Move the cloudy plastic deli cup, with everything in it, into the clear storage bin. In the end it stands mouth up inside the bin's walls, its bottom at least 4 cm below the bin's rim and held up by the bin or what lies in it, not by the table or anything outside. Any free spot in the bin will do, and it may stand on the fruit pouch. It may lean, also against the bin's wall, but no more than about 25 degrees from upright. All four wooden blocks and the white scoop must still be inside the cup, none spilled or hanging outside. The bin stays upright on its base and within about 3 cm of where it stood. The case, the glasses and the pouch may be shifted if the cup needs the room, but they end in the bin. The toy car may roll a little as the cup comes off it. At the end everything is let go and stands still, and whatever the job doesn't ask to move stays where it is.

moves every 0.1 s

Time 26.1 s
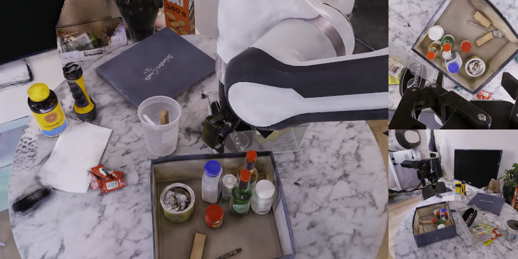C552 R524652363501600502428502431087e609546287

R495502505500499500460
R490504510500498499460
R480508520500497499461
R471510530500497498471
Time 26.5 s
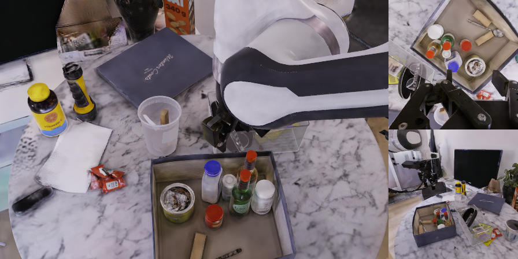C552 R523653364501600502428502431064e608546288

R470510532500496498482
R466512536500496498492
R464512538500496498500
R462512541501496498500
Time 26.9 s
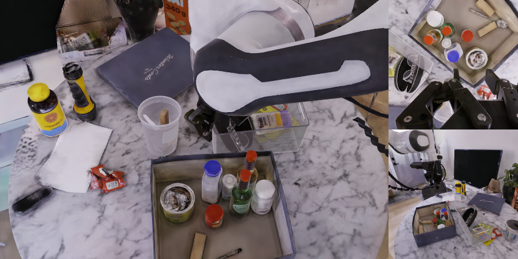C552 R514657372503600501430503429046e598548298

R470509533501496498500
R470510534500496498500
R468510535500496497500
R465511538500495497500
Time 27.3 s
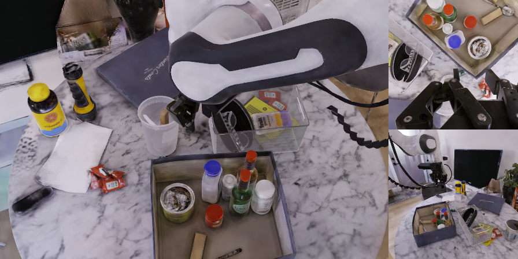C552 R507660380503600502431504427046e591551306

R473509530500496497500
R472511530499496497500
R471512531499496496500
R468514535499495496500
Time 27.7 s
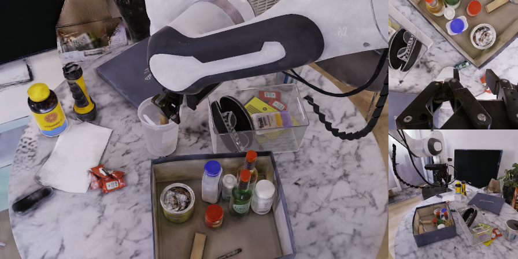C552 R498664389504600503434505425046e583558315

R474511528499496496500
R473515529499496496500
R472518530500496496500
R469520533500496496500
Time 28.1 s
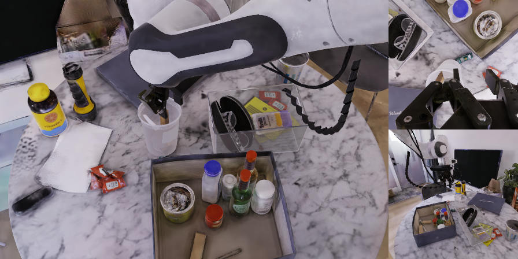C552 R491669396506600502436506424046e576565323

R475516527500496497500
R475520527500496497500
R476523528500496496500
R475526529500496496500
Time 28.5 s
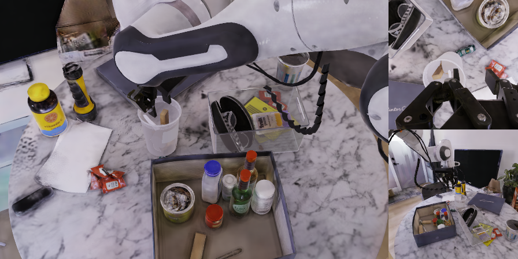C552 R484676403507600502438506422046e569574329

R479522525500497496500
R481522523500497497500
R485520520501497497500
R487518518501497497500
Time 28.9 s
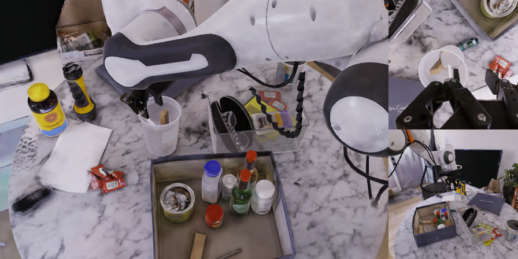C552 R479684408507600502439506421046e564583333

R489516516501497497500
R491513514501498497500
R493509512501498497500
R495507511501498497500
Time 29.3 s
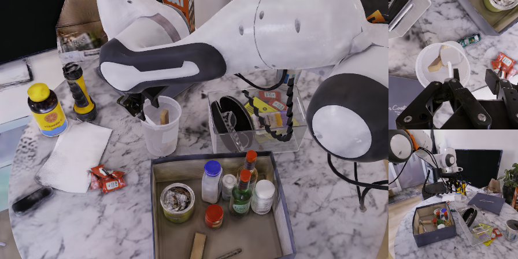C552 R476688410508600502439506421046e561589336

R496506509501498497500
R497506509501498497500
R497506508501498497500
R498506508501498497500
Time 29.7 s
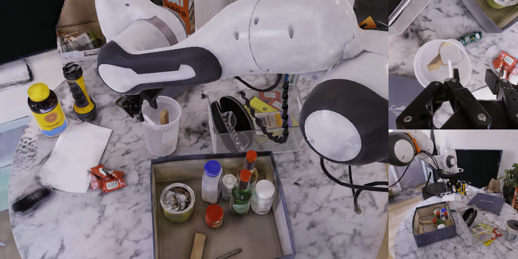C552 R475691411508600502439506421046e560592337

R499504507501498497500
R500501506501498497500
R501499505501498497500
R501498505501498497500
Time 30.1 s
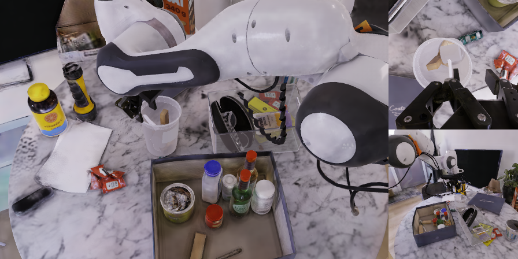C552 R474692412508600502440506420046e559594337

R501498505501498497500
R501498504501498497500
R501499504
R500500502
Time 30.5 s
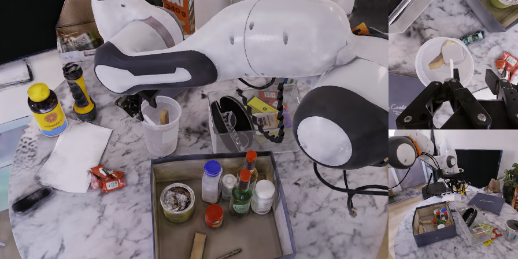C552 R475691412510599502441508420046e559595337

hold
hold
hold
hold
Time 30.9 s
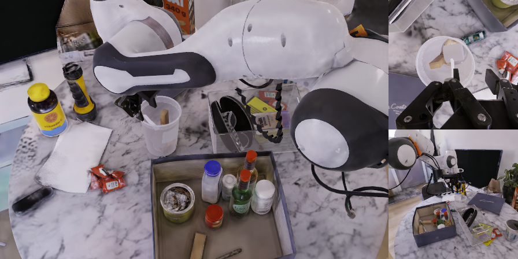C552 R475692413511599503441508419046e558596337

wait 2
R499505498501501501500
R497512497
R496521497
R496527497502501502500
R495528499503501503500
